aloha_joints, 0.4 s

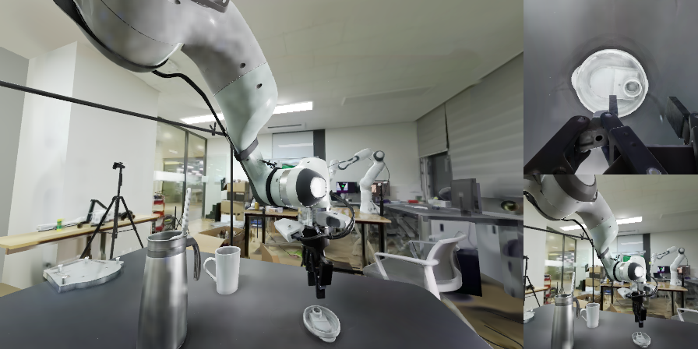R joints -14 52 -4 -86 4 137 38, 676 -211 76, 0 -1 -100, 85 53 0, 47. Camera 189 -275 343, 90 42 8, 42 -91 1
[-0.249, 0.900, -0.062, -1.502, 0.072, 2.393, 0.667, 0.55]

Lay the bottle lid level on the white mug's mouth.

[-0.250, 0.917, -0.060, -1.468, 0.076, 2.366, 0.665, 0.55]
